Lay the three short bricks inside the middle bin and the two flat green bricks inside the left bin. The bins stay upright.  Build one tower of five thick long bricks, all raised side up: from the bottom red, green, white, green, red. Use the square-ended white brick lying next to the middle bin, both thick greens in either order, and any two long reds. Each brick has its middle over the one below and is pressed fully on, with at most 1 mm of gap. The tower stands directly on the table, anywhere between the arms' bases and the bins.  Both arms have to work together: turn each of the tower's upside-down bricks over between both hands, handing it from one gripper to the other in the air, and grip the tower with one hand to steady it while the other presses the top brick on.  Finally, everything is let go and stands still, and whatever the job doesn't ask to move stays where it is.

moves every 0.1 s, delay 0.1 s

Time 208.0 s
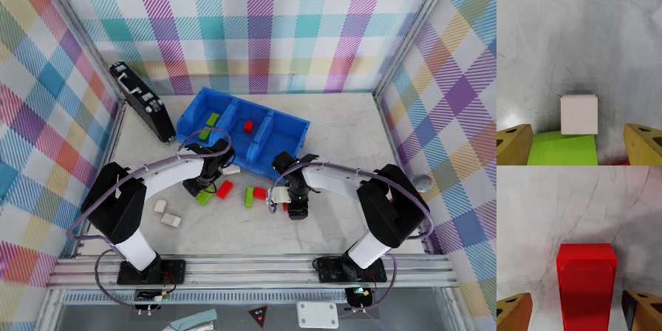C560 R536709331504600497496503600065 L453698351472593526570501572064

R494502507503500503493 L497519512502501498500
R494501507503500503493 L496523513
R494501508503500504490 L499521510502501498500
R494501508503500504493 L501518509503501498500
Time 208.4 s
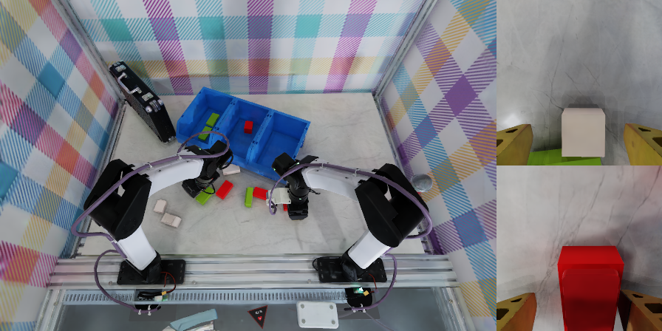C560 R536709331504600497496504600057 L451703352471593525569502573064

R494501508503500504489 L502511507502501498496
R494501508504500503492 L502506505
R495501507503500503460 L502503505501501498494
R497501506503500502460 L502502505
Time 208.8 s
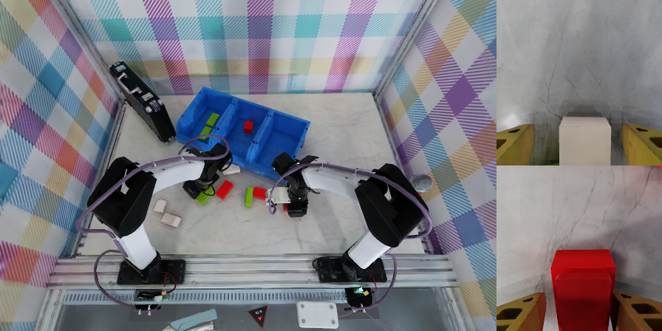C560 R535709332503600498496502600038 L450706353471593525569502573061

R500501501500500501471 L502502504501501499492
R502502498499501499470 L502502504501501499493
R500487500501504501470 L502502504501501499489
R498472502502507502490 L502502504501501499492
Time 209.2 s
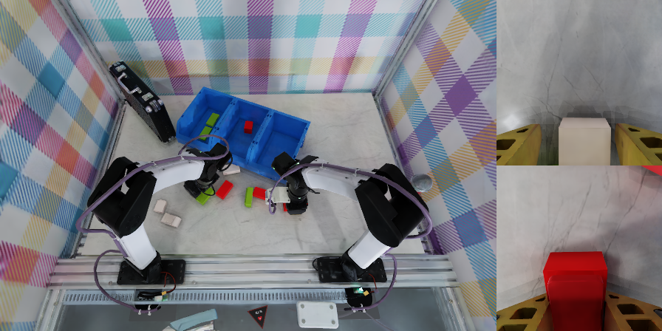C560 R535709332502600499496501600031 L450707353471593525569501573049

R497465504503509502490 L502501504
R497464503503515502490 L501501503501501499460
R500470500501521502490 L501501502501501499460
R505479495499526500490 L501501501500501499470
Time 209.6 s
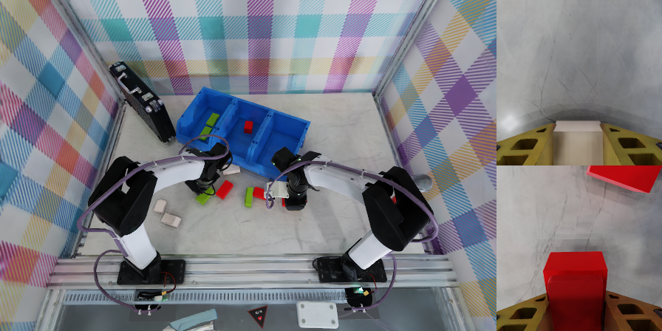C560 R533703334500600502508498600031 L451707354472592526569501572030

R505482494498528500490 L501501501500501499470
R503482495499529500490 L494495495499502500470
R502482497501530501490 L486489489
R501482498501527501490 L490475492498505500490
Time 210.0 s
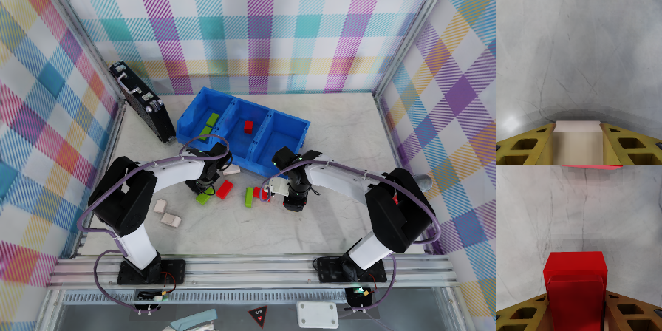C560 R534702332501600500534500594031 L450707354472592526570501571030

R501483498501525501490 L497461497497507499490
R502484498500523501490 L508450504497510498490
R502485498501523501490 L517448514497514497490
R501484498501523502490 L521453519496518497490
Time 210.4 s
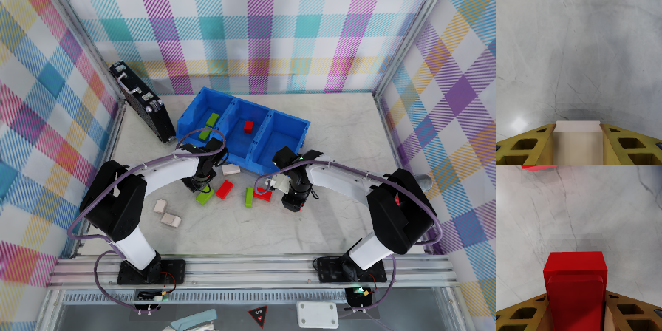C560 R535702332502600500554499584031 L450698356475593526576502565030

R501484498501520502490 L519462516495518498490
R501485498501521502490 L520469516494520499490
R502486497500522501490 L520475516493521500490
R502487497500520501490 L519478515493519500490
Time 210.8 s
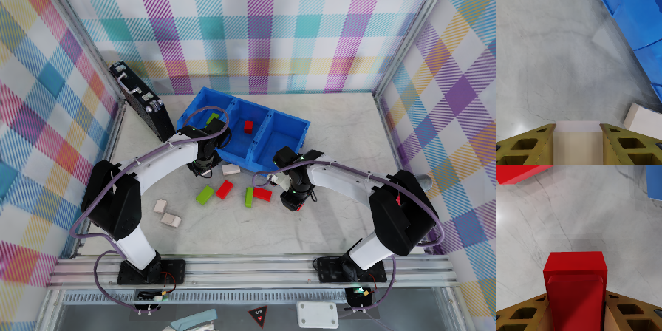C560 R534701332501600500569499572031 L458687364482594529587501550030

R502487497500521501490 L520475517495520499490
R502487496500522501490 L522473519495522499490
R502487496500520501490 L519476515496519499490
R502487496500521501490 L520475517496521499490
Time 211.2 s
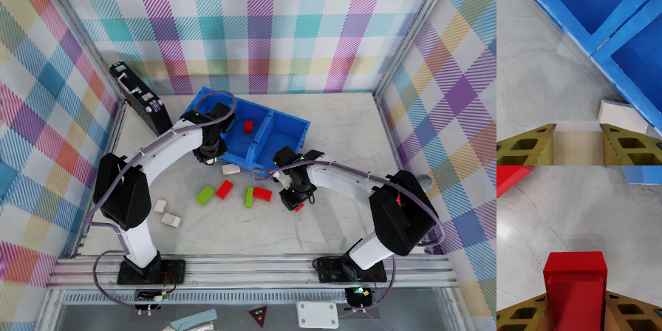C560 R534701331501600500581499558031 L465680372489595531595501533030

R502487496500523501490 L521474517496523499490
R502488496500519501490 L518477515497519499490
R502488495500521501490 L520477515498521498490
R503488495500523501490 L521476515497523499490
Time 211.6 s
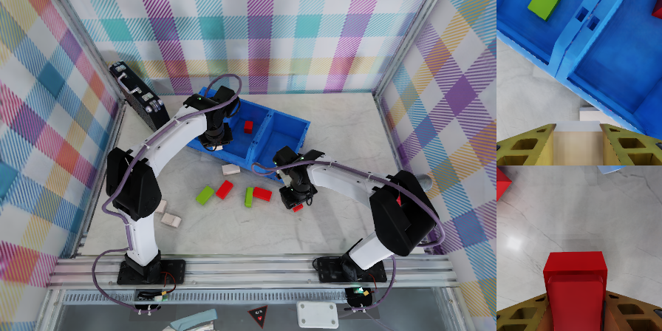C560 R534701331501600500590499544031 L470674378494595531599501516030

R503488495500519501490 L518479513497519499490
R504489495500521501490 L520482517499521498490
R504490494500524501490 L522486517499524499490
R504490494499527501490 L528492525501527498490
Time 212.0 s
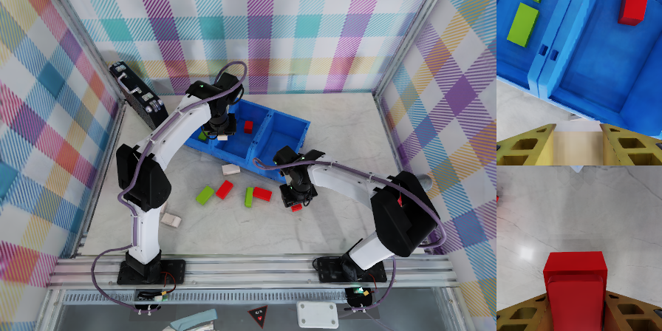C560 R534700331500600500597499526031 L475669384500595532600501497030

R504491493499529501490 L531498530503529497490
R505492493499521501490 L522501517502522498490
R505492492499520501490 L520508517503517497490
R505492492499519501490 L521512520506514496490
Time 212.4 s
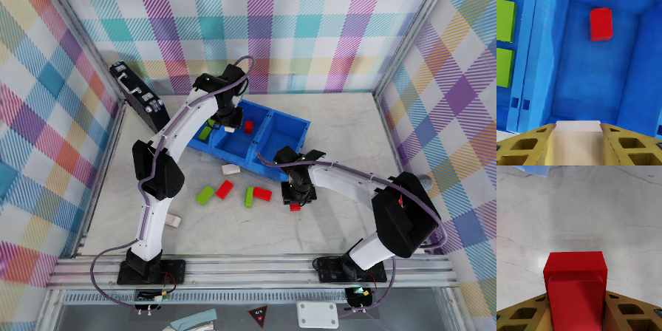C560 R534700331500600501600500501031 L482671392507594532596502472031

R504492493499519501490 L524515527508513494490
R504493493499522501490 L523524526507511494490
R504493493499525501490 L521530523506511495490
R504495493499528501490 L517533519504508496490
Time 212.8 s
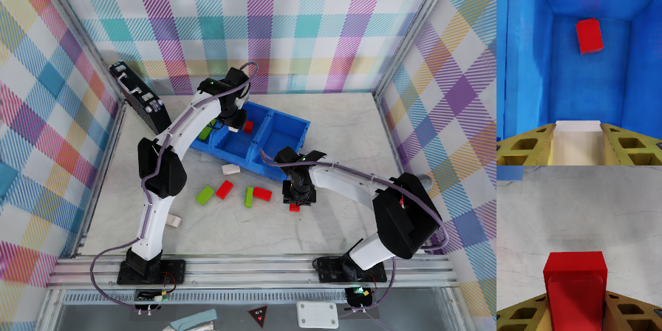C560 R534700330500600500598500482031 L486679398512593534593502462031

R503495494500530502490 L516533518503506496490
R502498496501530502490 L515531518502504496490
R500500498502529503490 L515530518502503496490
R499499500503527504490 L516526520503502495490
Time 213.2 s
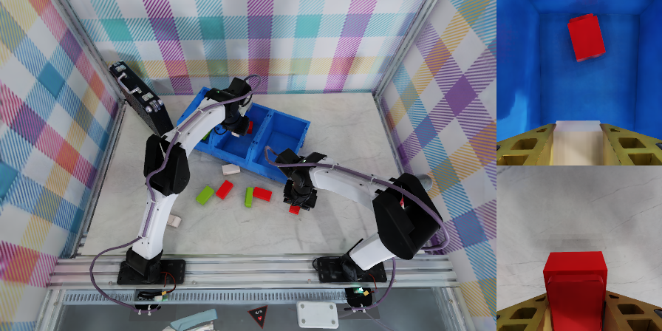C560 R535702328501600499590498456031 L488691401512593534591503459031

R498498501503526504490 L517521521504501494490
R498498501503524503490 L515520518503501495490
R498498501502521503490 L513518514502501495490
R499499501502517503490 L512513512501501495490
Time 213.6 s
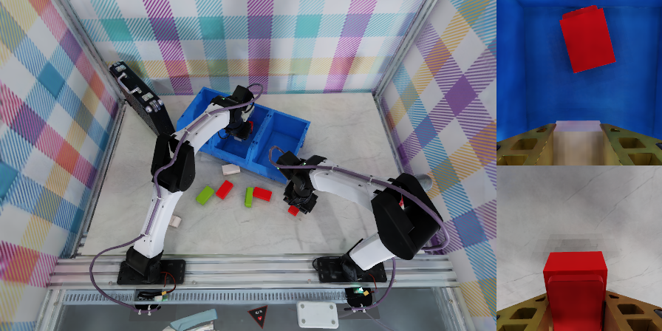C560 R535704328501600499578499437031 L489702404511594532591503458031

R499499501501513502490 L511506511502501495490
R499502500501509502490 L511499510503501495490
R499504499500506501490 L511493510504501495490
R500507498500504501490 L511491509504501494490
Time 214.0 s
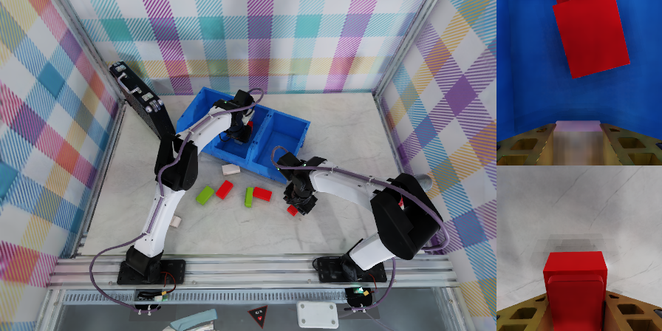C560 R535705328500600500571500430031 L489705404511595531591503458031

R500507498499503500490 L511491509503501495490
R500509498 L511492508503501495490
R500509498 L510492507503501495490
R501509498498502500490 L508494505502500496490
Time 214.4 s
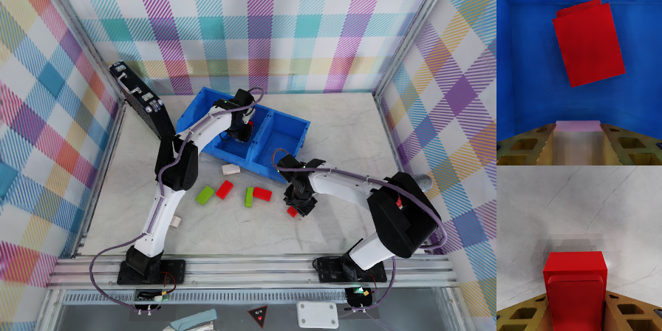C560 R535707328500600499570499429031 L490705405512594532591502458031

R500505499 L506495504502500497490
R499503499 L505495503
L503497502
L502498501
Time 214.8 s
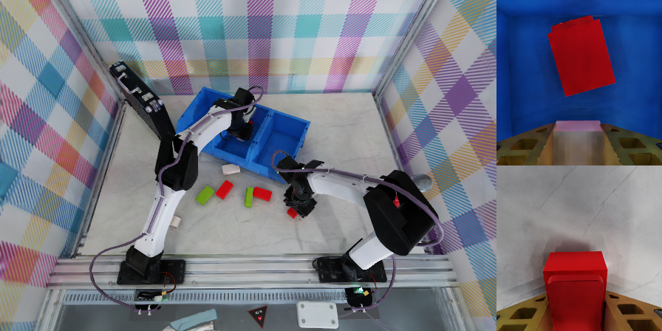C560 R535709327501600499570498429031 L491703406515593533591500458031

hold
hold
hold
hold
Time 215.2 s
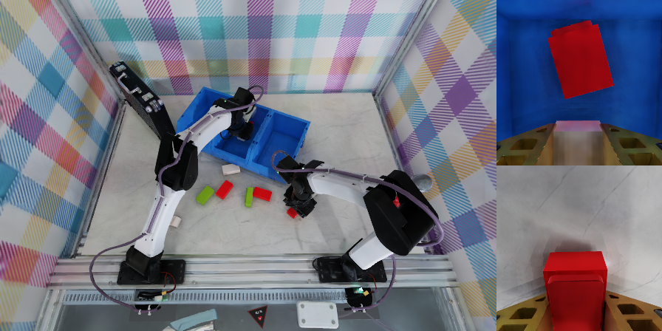C560 R535709327500600499569499428031 L491703407515593534591500458031

hold
hold
L499500500500500500515
L499500500500500500515
L499500498499500500513
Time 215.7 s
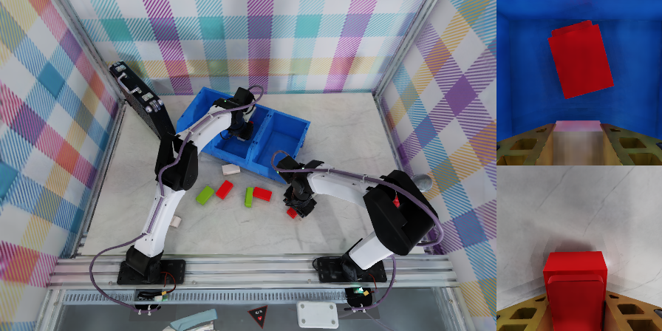C560 R535709327500600499569499428031 L491703407516593534591500458044

L499500496
L494489487497500502500
L490479477495500503500
L488475474495500503500
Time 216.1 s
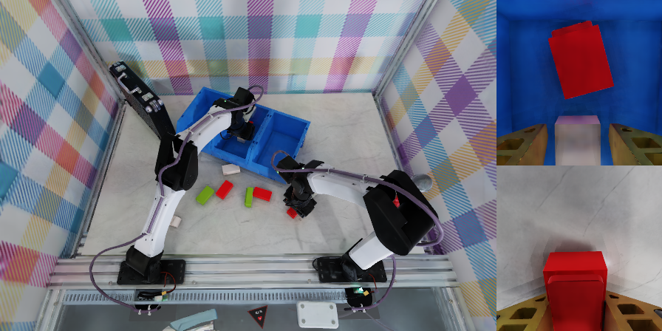C560 R535709327500600499569499428031 L491703406515593533591500458044

L486462470495500503500
L487449470497500502500
L487443468
L489455472
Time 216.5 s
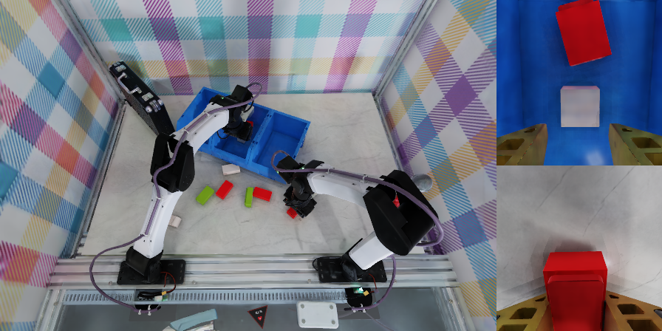C560 R535709327500600499569499428031 L488694401514594530591500459044

L485459472497499502500
L479462473496498502500
L474460471496498503500
L468457472497497502500
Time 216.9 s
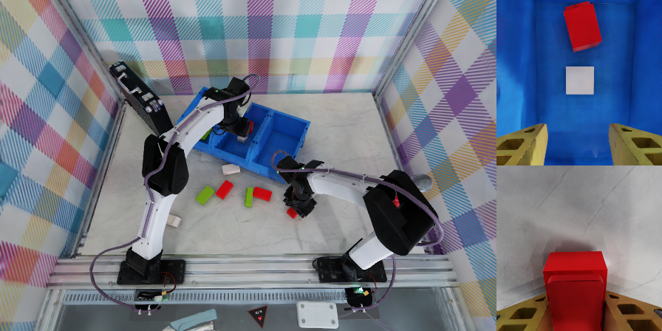C560 R535709327500600499569499428031 L486685396513595530591500459044

L464459473498497501500
R501500500500500500534 L458471474496496502500
R501499500500500500534 L456482474495496503500
R504498496499500498529 L457489472493496503500
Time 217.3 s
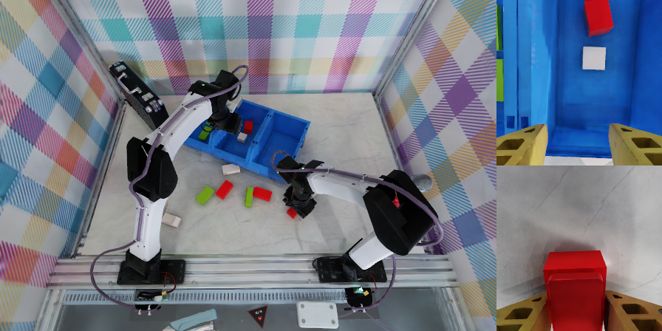C560 R535709327500600498569498428049 L478676393512595530593500463044

R506495494498500498500 L459491469493497503500
R506480496499497498500 L462489470494497502505
R506465498500494498500 L466487470495498502505
R506457499501493498500 L472487473495499502500
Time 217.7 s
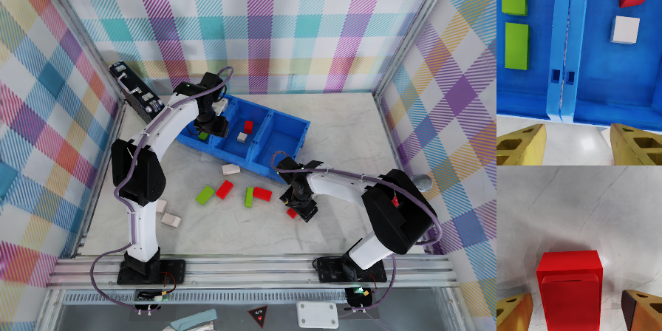C560 R536709326502600495569495428064 L466676387508596525595500470048

R506450506505486499500 L471490470494499502500
R511450508506480498500 L467492466493498502500
R515457510508475496500 L463493462493497502500
R518463513509472495500 L463491461494497502500
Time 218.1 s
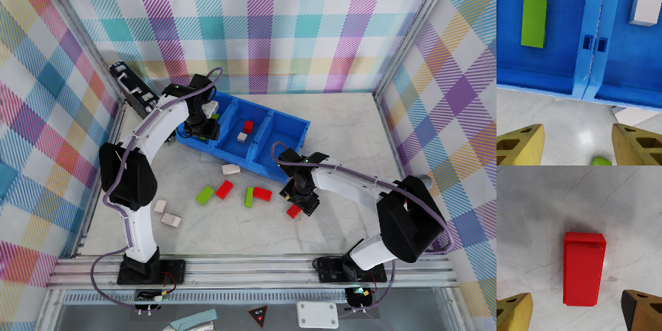C560 R535698329499600500578501438064 L458676383506597522597500474048

R518468514510470494500 L465491460494497502500
R517469515511470494500 L467493459493498502500
R516467517512470495500 L468496457492498501505
R515466519513470496500 L468497456492498501505
